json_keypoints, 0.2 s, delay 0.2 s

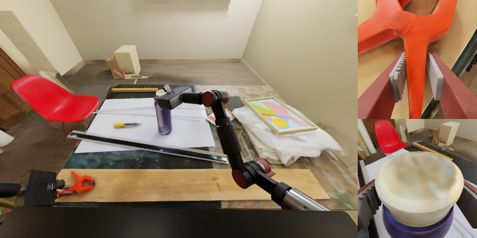R 621 94 283, 63 65 -43, 72 -70 -1, 65. L 244 501 28, 20 -31 -93, -84 -54 0, 21. Base. Head 0 47. Camera 109 0 659, 68 1 -73, 1 -100 0
{"right": {"points": [545.4, 15.6, 334.0, 590.3, 123.4, 283.2, 651.2, 64.3, 282.6]}, "left": {"points": [219.5, 538.2, 139.4, 226.7, 489.9, 27.9, 261.0, 511.9, 28.0]}, "base": [0.0, 0.0, 0.000], "head": [0.000, 0.819]}

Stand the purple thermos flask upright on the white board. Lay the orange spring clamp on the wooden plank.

{"right": {"points": [545.1, 16.9, 332.2, 588.4, 126.9, 282.6, 653.2, 64.4, 282.4]}, "left": {"points": [219.5, 538.3, 137.3, 214.1, 481.8, 26.0, 272.6, 519.4, 25.8]}, "base": [-0.1, 0.2, 0.000], "head": [0.000, 0.817]}
